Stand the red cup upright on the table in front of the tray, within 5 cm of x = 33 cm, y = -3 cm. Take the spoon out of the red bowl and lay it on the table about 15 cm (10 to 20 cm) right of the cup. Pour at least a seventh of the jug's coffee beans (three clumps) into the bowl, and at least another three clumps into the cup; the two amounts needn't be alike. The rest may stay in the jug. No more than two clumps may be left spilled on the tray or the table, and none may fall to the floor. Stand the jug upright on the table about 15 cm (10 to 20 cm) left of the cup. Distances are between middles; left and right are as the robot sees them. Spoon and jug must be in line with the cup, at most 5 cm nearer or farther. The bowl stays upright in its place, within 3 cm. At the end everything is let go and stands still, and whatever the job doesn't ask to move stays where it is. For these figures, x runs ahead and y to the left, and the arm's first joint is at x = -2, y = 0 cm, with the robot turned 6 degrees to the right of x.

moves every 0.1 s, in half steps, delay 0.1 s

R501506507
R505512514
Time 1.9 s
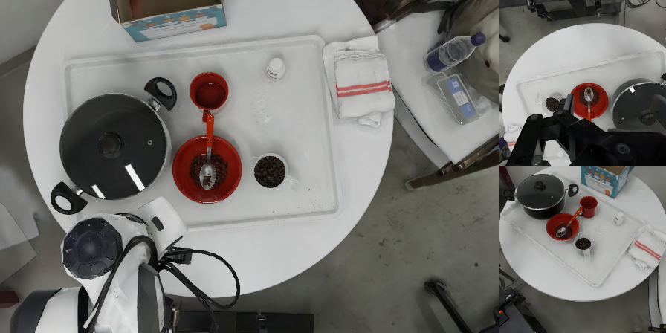C585 R459761235505600494401506515088e473669122

R513532543
R524548569501500501500
R537574603501498501491
R548590629501498501491
R551600647501496501488
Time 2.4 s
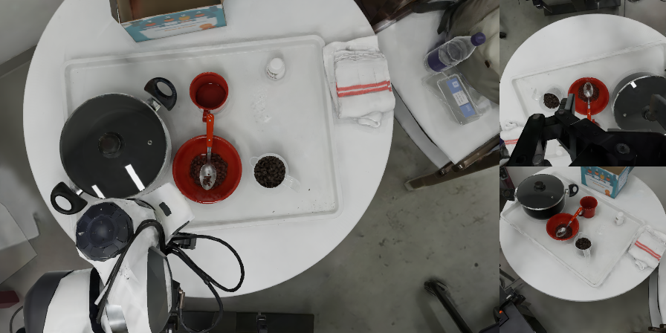C585 R461768243504600496401505515082e473668132

R551606656500496503495
R550608660500496503491
R548606661500494503495
R550606663501494501491
R550604663501494501495
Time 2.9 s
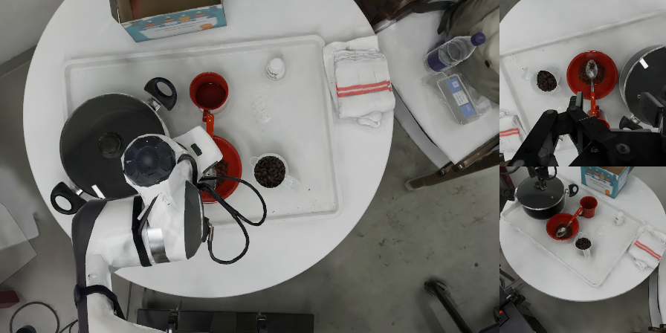C585 R469788267503600497401503514068e476672161

R550604663501494501492
R551604664503494503495
R551608664503496503492
R551610664504496502495
R548618658504496502493
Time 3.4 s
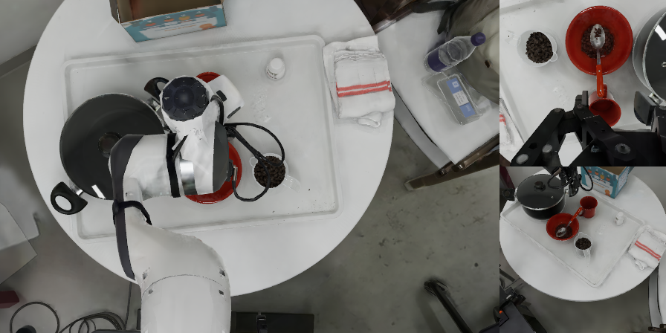C585 R478808292500600498401501513056e480687187

R547626654503494500500
R539626631
R534626611
R526600583
R521572563
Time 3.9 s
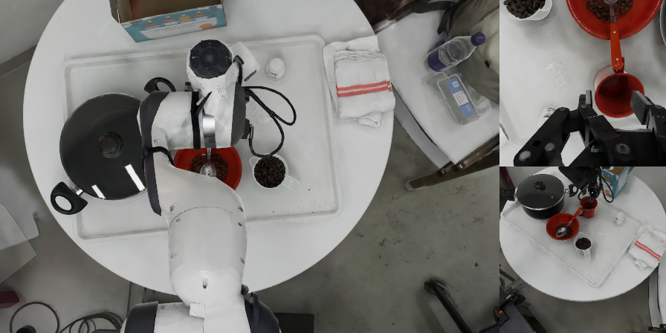C585 R484831313499600499401500512050e483710206

R516538546
R515516533
R514502523
R511494514
R511494509
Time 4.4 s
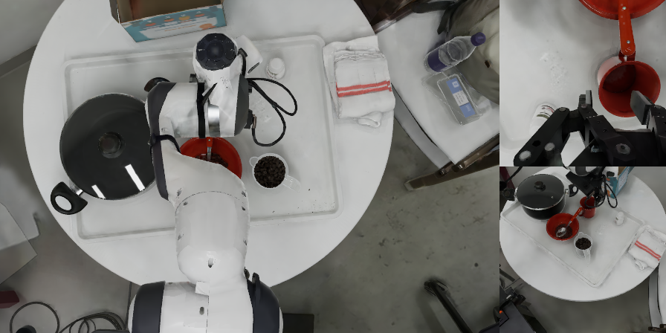C585 R485839319499600500401499512050e484721212

R511494506
R510494504
R511494503
R508496503
R506498503
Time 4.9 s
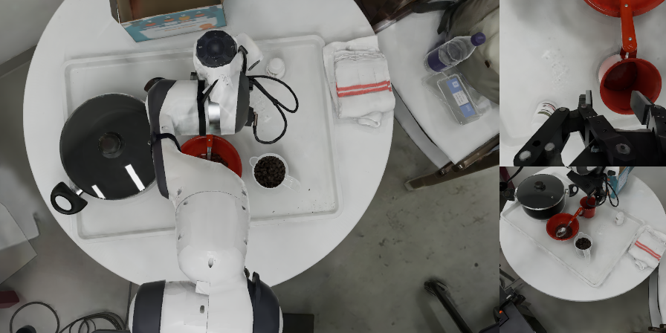C585 R485839320500600500401500511050e484721212

hold
hold
hold
hold
hold
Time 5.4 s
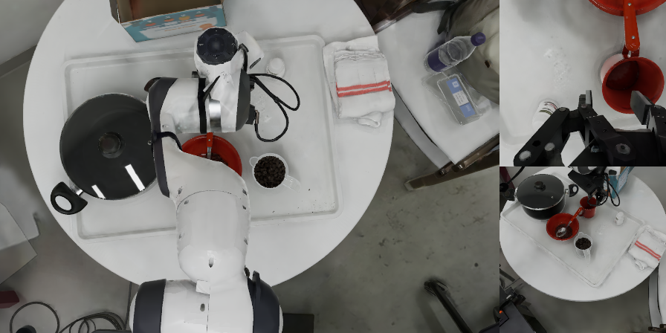C585 R486839320500600499401500511050e484723212

hold
R500516500
R500534500
R501558501
R501576504
R501586510
R501588516506500500500
R499564520507500502500
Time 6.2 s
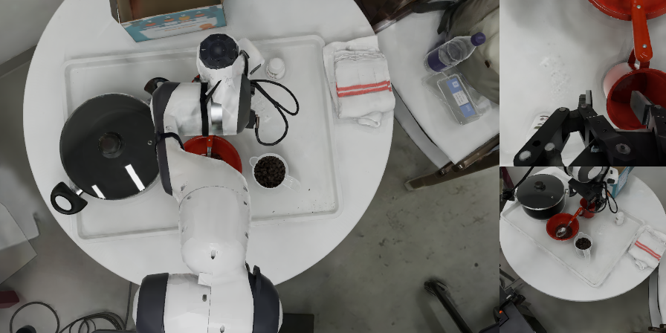C585 R486849318500600496401500511050e484728214

R501536521508500500500
R499512520507500499500
R501500518506500500500
R500496514506500500460
R500498511506500500460
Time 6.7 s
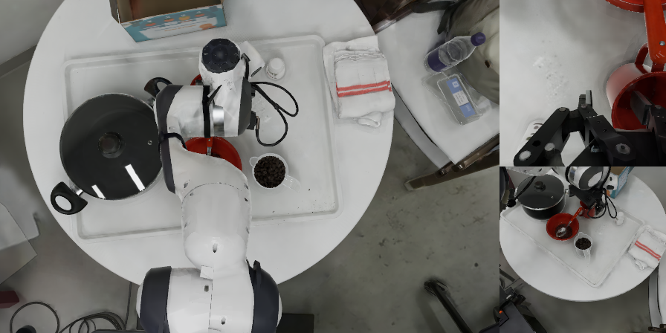C585 R487856319500600498401500511049e484734215

R498502507503500500460
R498504504503500500462
R499504501503500500472
R499502501503500500481
R499500499500500500490
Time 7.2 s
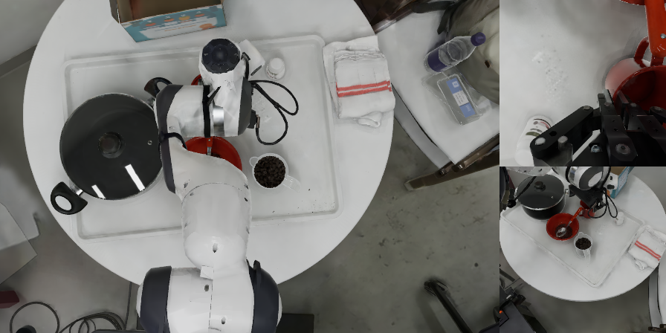C585 R486855321500600500401500511008e484734215

R500502494497500500495
R499502493497500500495
R499502493497500500495
R499502493
R499502493
R499502493
R499502493
R497498506
R495492515
R494472525
R492456532
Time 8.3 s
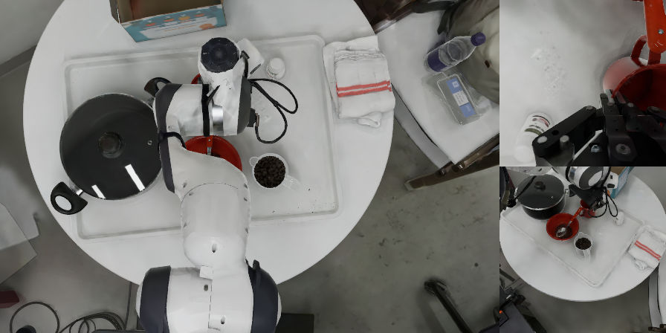C585 R486855322500600500401500510005e484734215

R495422527
R497394520
R498372510
R500356500
R497386491
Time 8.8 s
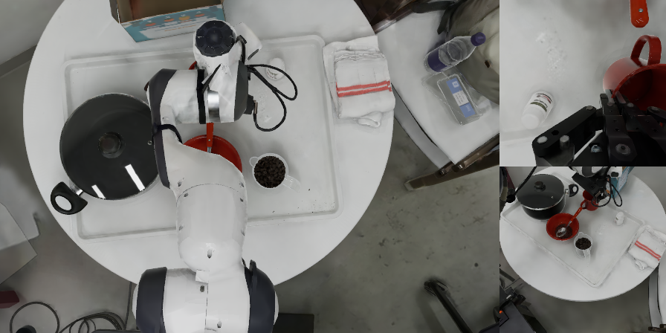C585 R486845327501600501400501510005e483733215

R495424486
R493462481496502504495
R491484479496502504495
R492490477496502504495
R493486481
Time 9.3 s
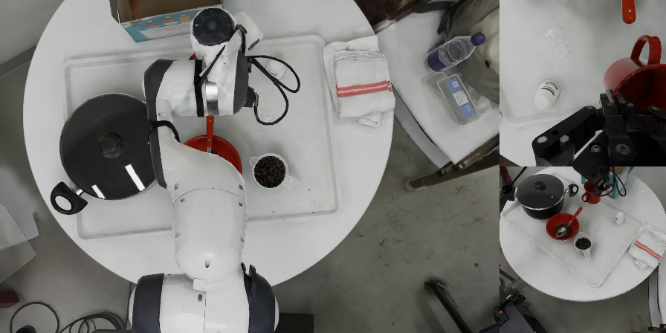C585 R486833328502600501400502510005e483727214

R493482487
R496480490
R497486491
R499494493
R500500494
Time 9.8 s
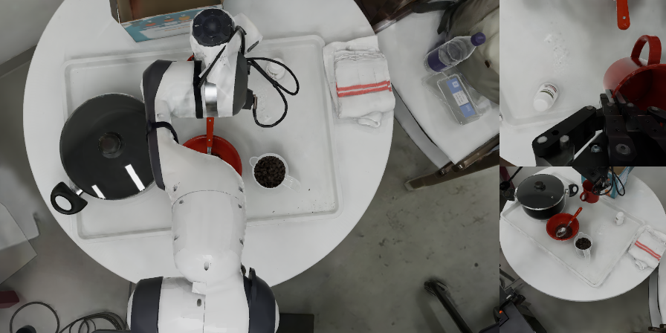C585 R485830326500600500401500510005e483724213

R501504499
R500504503
R498502504
R500502506
R500502506
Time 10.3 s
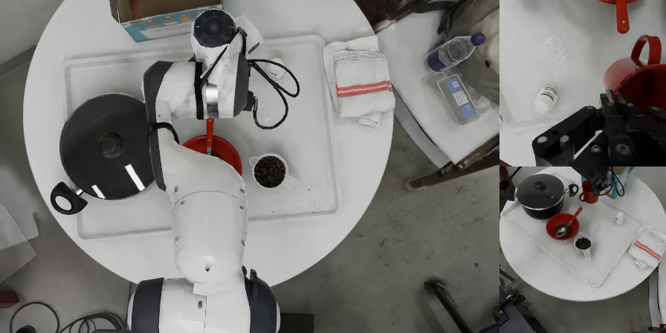C585 R485830325500600499401500511005e483723212

R501502504
R501502504
R501502504
R501502504
R501502504
R501502504
R500502506
R500502506
R500502506
R500484489
R501468472
R503460422
R503456373
R504464328
R504470298
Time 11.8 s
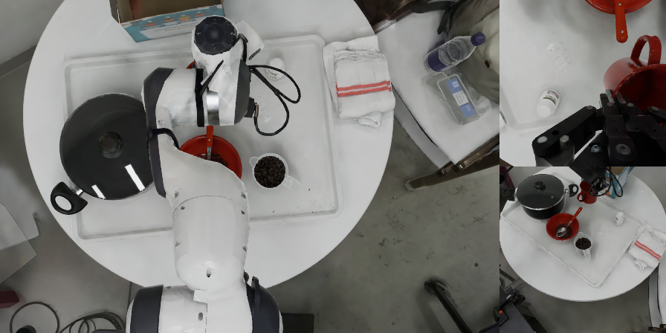C585 R485828322500600500401500511005e484718210

R503480274
R502490258
R499496252
R501492260
R503482271
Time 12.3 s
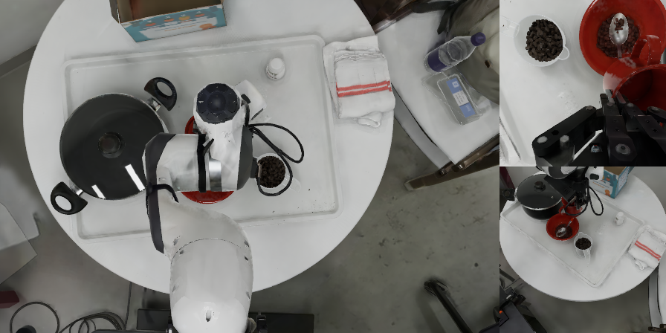C585 R486827289500600498401500510005e485693193

R504476278
R504474284
R504476286506500500495
R504482292506498500495
R505486296507498499495
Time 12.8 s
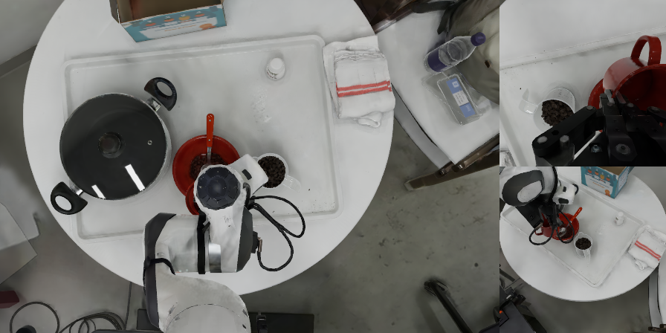C585 R487827254500600496401500511005e483679176

R505514316508500500495
R506540335508500500495
R506576378508500500495
R509602417507498499495
R507614455
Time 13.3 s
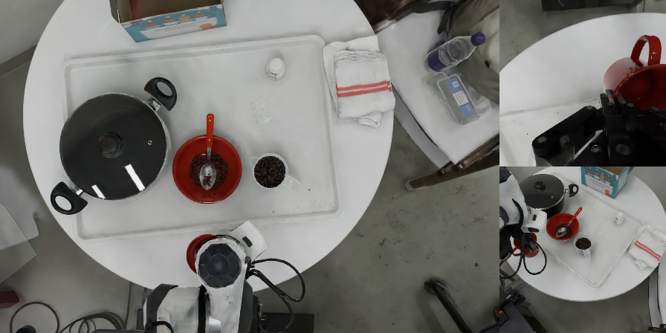C585 R487833227500600498401500511005e482674165

R502624479
R497606491
R497586500
R501558504
R503536506
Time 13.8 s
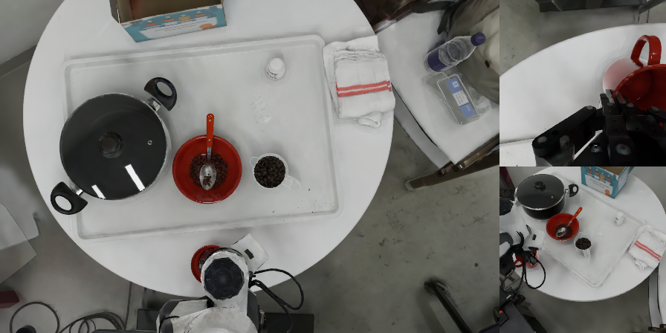C585 R487852221499600498401500510005e485685185

R504516504
R506504503
R504498502504502499539
R503496500504502499539
R503496497504502499537
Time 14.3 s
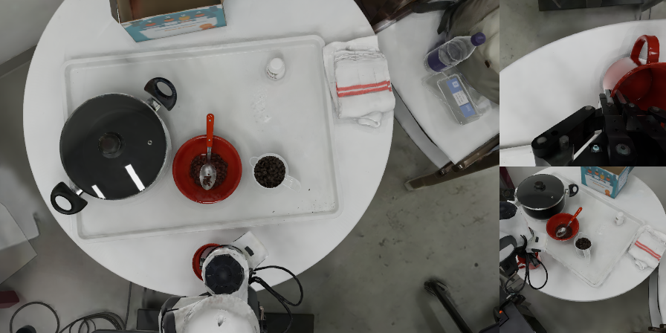C585 R487856222500600498400500510007e485689189

R502496496504502499528
R500498494503502500520
R500498492503502500511
R499498490
R499498493
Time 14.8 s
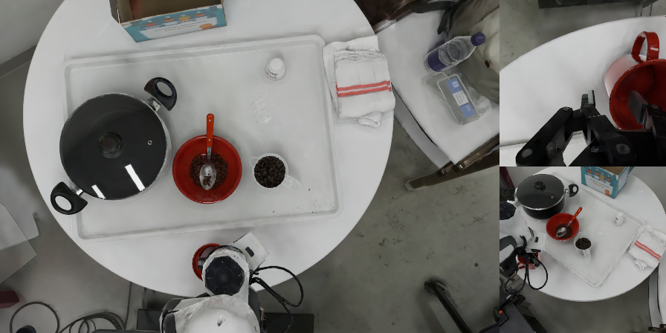C585 R488856222500600500401500511045e485689189

R499498496
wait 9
R500476500
R500452500
R500404506
R498362504
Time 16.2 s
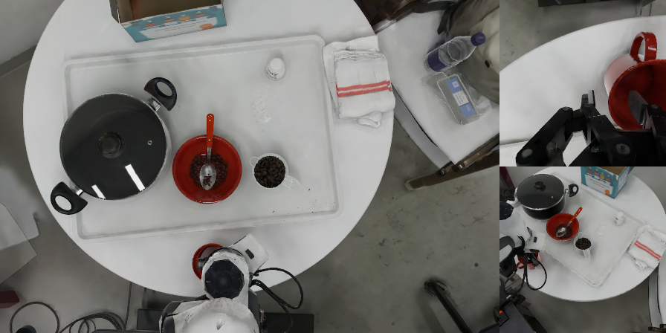C585 R488854222500600501401500511045e484687187

R493360548503498500500
R494372586509498497500
R490416620511496497500
R481458645511496497500
R476490663511498500500
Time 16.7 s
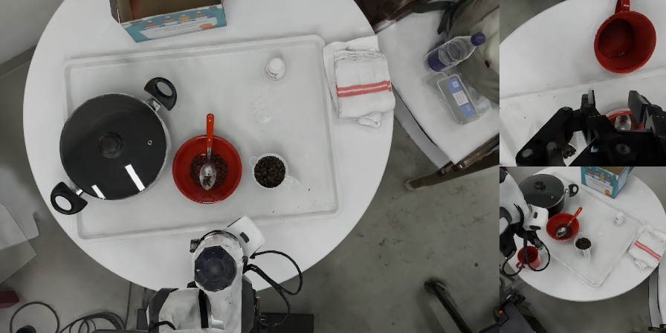C585 R486832237501600509401500511045e483676170

R471510673511500500500
R468522682508500500500
R468528684508500500500
R472532689510498499500
R475536689510498499500
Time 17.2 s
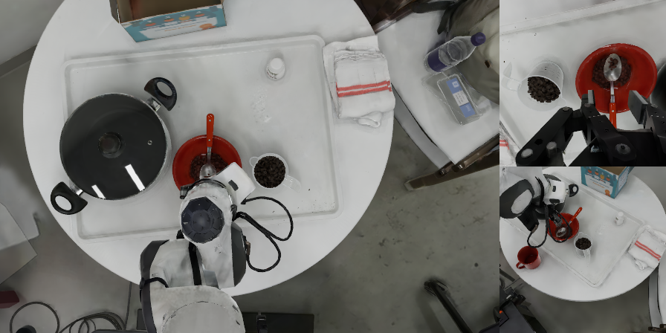C585 R482828264501598519400500510045e482680179

R479550672507500499500
R482564655503500497500
R486570616
R489570585
R494558555
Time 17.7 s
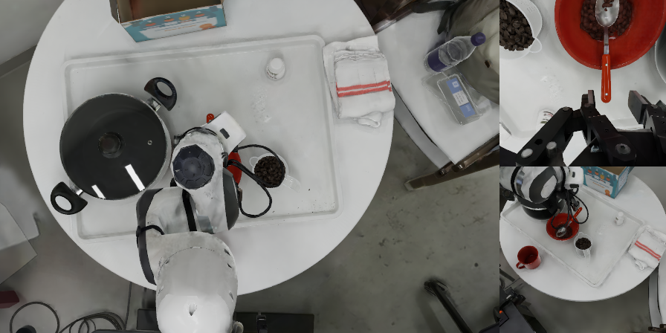C585 R478832293502596527400499509045e481693194

R496544537
R498530524
R498520516
R497516508
R497516506
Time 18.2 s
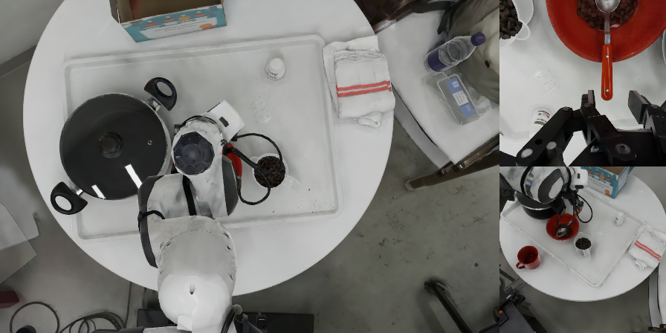C585 R477838299502596528400499509045e480699200

R496518504
R496518504
R497516506
R498512504
R500506503
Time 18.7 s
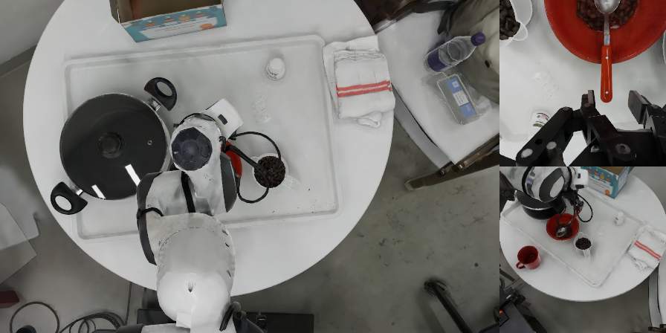C585 R477839300502597526400500509045e480700200

hold
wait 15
R500512500
R501526501
R501544504
R500562508
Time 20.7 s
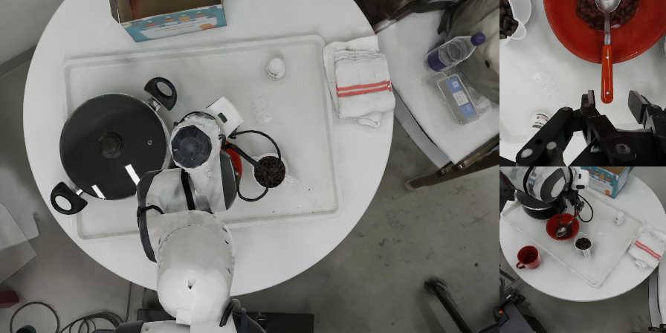C585 R477840300503597525400500509045e480701201

R500574514
R498578524
R498562530506498500500
R498544530507498502500
R496528528507500502500
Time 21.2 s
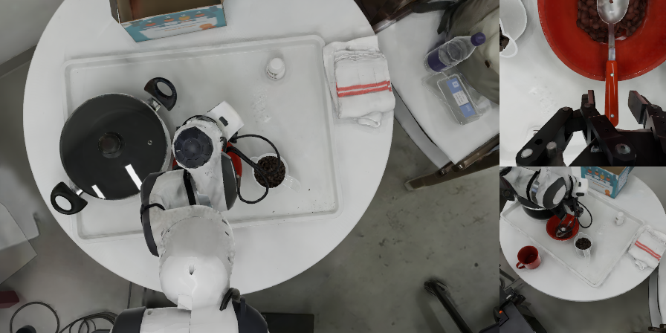C585 R477849298503597522400501509045e480706205

R499518525507500502500
R499514523507500502460
R498514521506500500460
R500516517506500500460
R500514511503500500468
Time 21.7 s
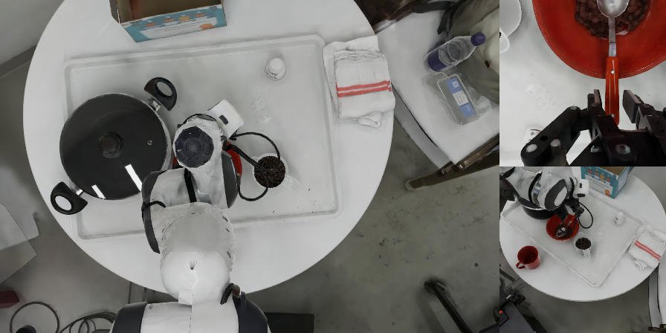C585 R477851301503597524400500509028e480708206

R498508507501500501477
R500502503500500500483
R500502500500500500483
R499500499500500500484
hold
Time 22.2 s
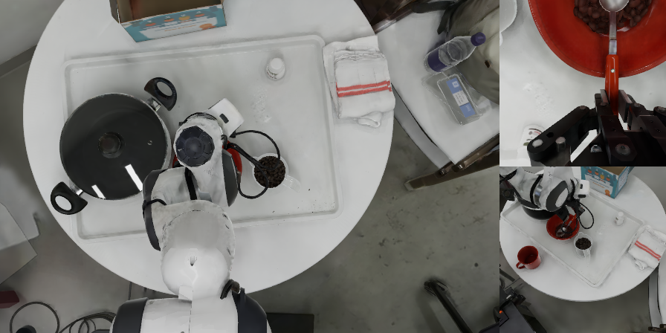C585 R477852302502597526400500509017e480710207

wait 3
R500488497494500500490
R500476497487500501490
R499448496474500502490
R497420494465500503490
R499394493459500506490
R500378492456498509490
R499404487467496509490
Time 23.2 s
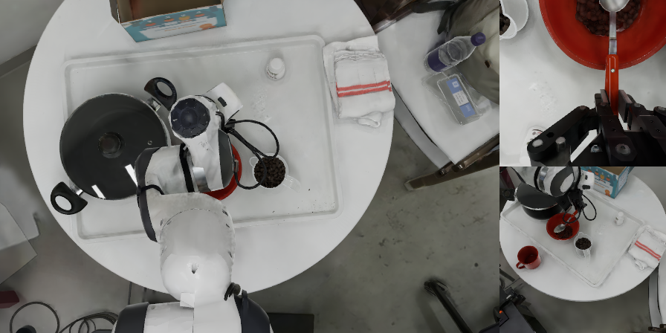C585 R477845303504599510401503511017e480708206

R496436487479494509490
R493468484486494508490
R493486481490494507490
R493488484491496508490
R493488487494496508490
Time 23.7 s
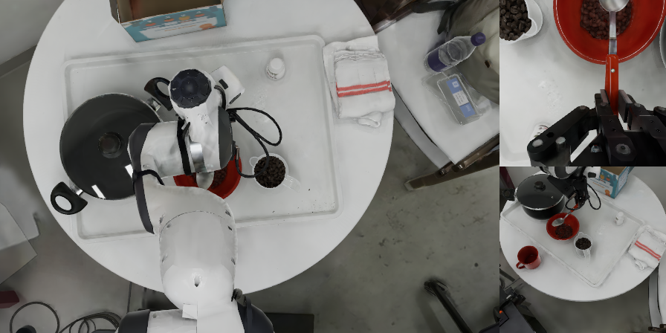C585 R478837303503600500401503511017e482705204

R496486490496496507490
R499486493
R499488496
R499490496
R499494496
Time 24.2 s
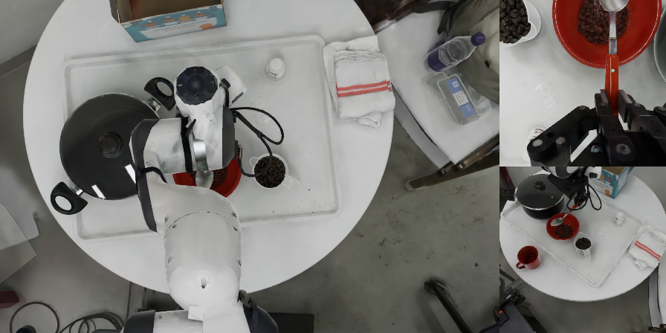C585 R477836302499600498400500509017e483705204

R499496496
R500500497
R502500496
R500502494
R500502494
R502502496
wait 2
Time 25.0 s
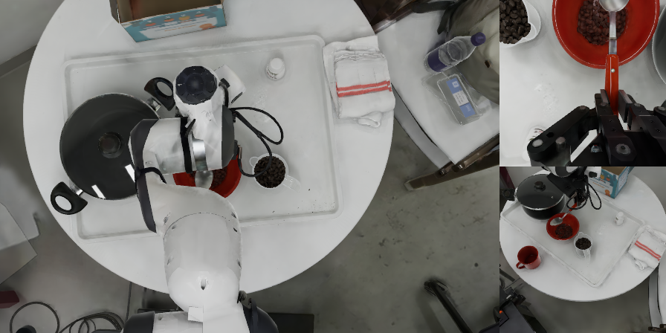C585 R477835301499600498400500509017e483705204

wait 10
R503502494500502500490
R510502488500506500490
R534506460499516501490
R554508435496526504490
R580510399493536504490
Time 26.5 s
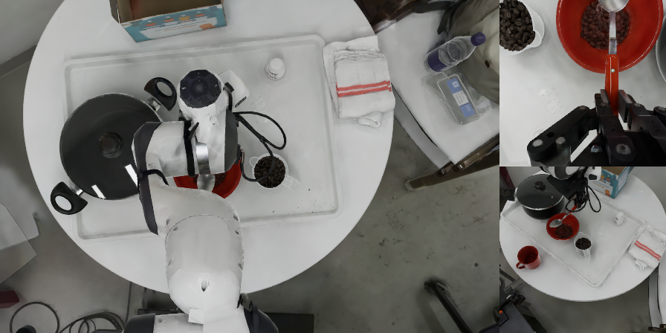C585 R478836300499600497401500511017e483704203

R599512375491544505490
R607510360490550507490
R609510353490552507490
R604508354491554508490
R601508354493554507490
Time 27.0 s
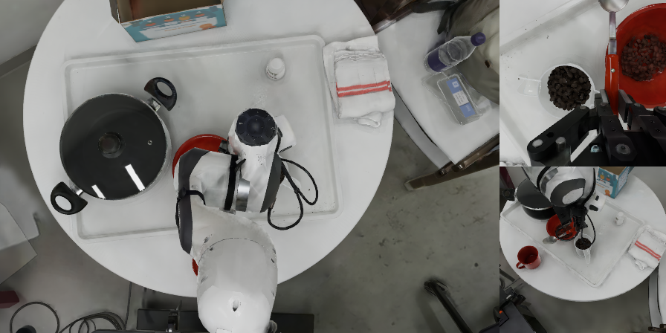C585 R500840276494599491408498539017e491696195

R599508357491554505490
R598508360490554507490
R597512364490552507490
R597516370491552505490
R579548397491550505490
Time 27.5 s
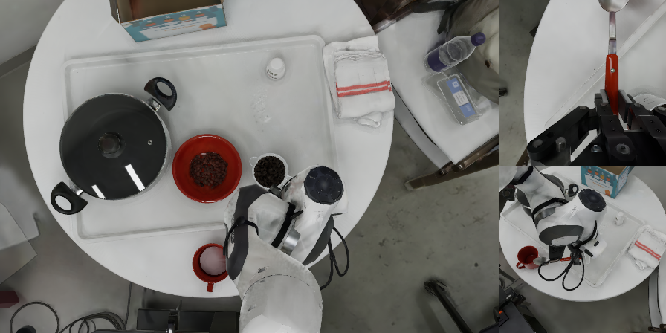C585 R521844248486598487427499568017e500691187

R559580422493548507490
R529610464496536504490
R512634492497524503490
R500626511496514501490
R495606524499508501490
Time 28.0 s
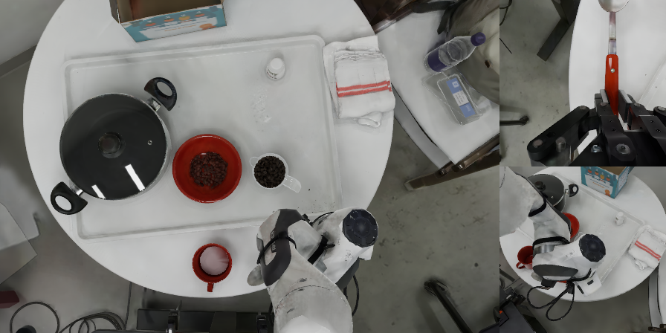C585 R531854233480597487445500583017e507694187

R498576532
R500552535
R501534533
R502522531
R499518528503502503520
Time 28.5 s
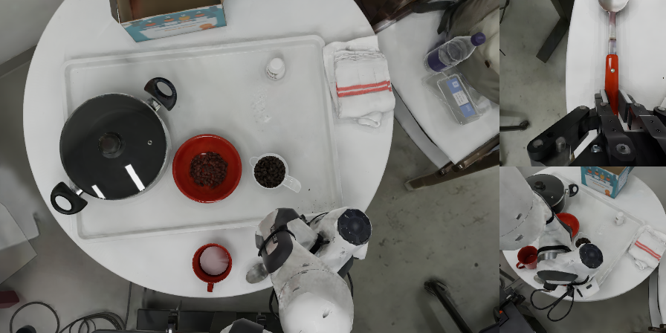C585 R531866232480597486446501584017e510703193

R498518527503502503520
R497518525500502503519
R498518524500502503511
R498518521
R498514513
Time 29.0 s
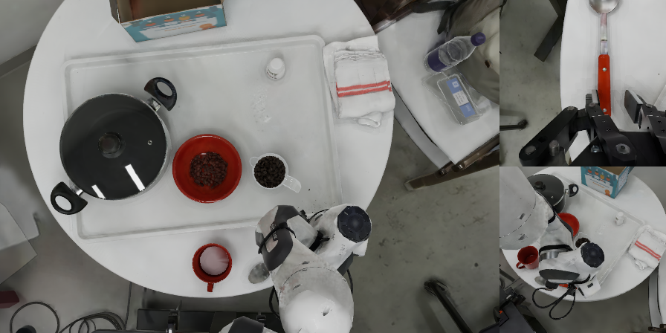C585 R531867235480597487447501585036e511704194

R501508504
hold
hold
R497502497
R496500496
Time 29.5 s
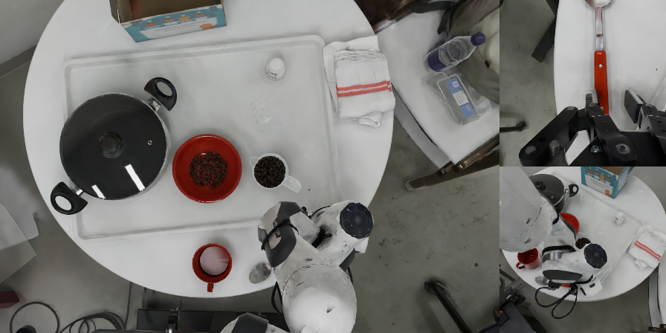C585 R531869236479597487448500585036e512706194

R497498497
R500494497
R501494499
R501494499
R501494499
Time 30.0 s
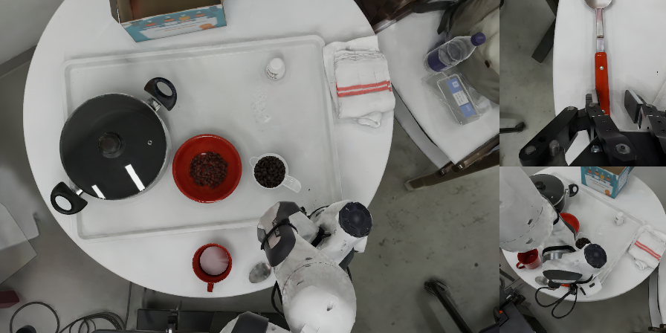C585 R530870236479597487447500585036e512707195

R501494499
R501494499
R500494497
R500494497
R500494497
R500494497
R500496497
R502498496
R500498494
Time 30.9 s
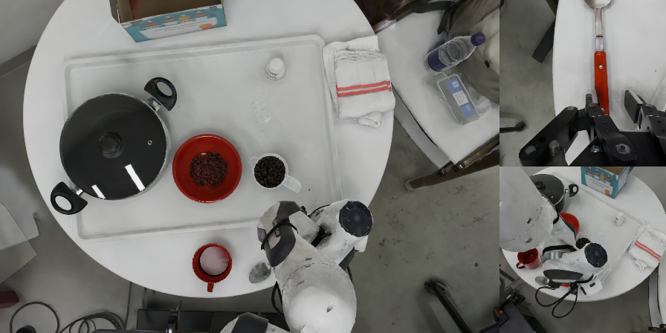C585 R531869236479597487447500585036e512706194

R500500494
R499500496
R497500497
hold
hold
hold
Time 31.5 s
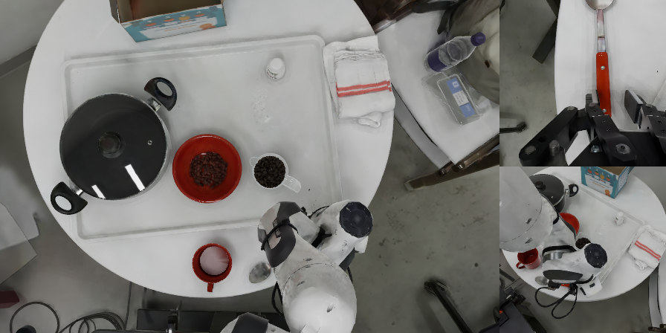C585 R531869236479597486447501585036e512706194

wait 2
R504476504
R508452506
R512418519501516510500
R513394531501532521500
R509400547502552537506
R508416561503566547506
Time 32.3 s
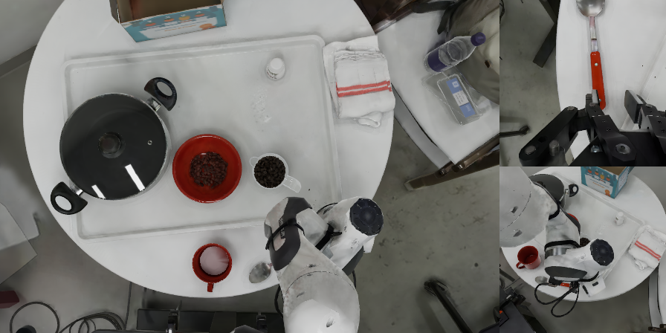C585 R532858238474596487454499589037e512701190

R505442572504576554509
R504464576506580555500
R501478582506582558508
R499486586506582558500
R502488589504582560506
